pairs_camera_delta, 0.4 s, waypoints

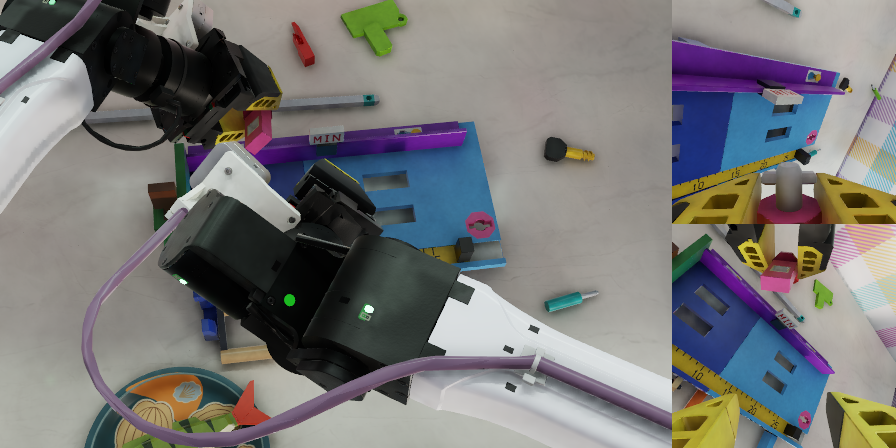R -27 -12 678, -7 -43 90, 62 -73 -30, 43. L -74 -107 791, 60 16 78, 70 -57 -42, 26. Camera 859, 4 -41 -91

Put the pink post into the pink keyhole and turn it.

R: position x=-5 y=-6 z=-4 rotation rx=+2.4 ry=+0.5 rz=+0.2 grip=+1 | L: position x=+24 y=+34 z=-15 rotation rx=-10.8 ry=+3.6 rz=-2.9 grip=-26
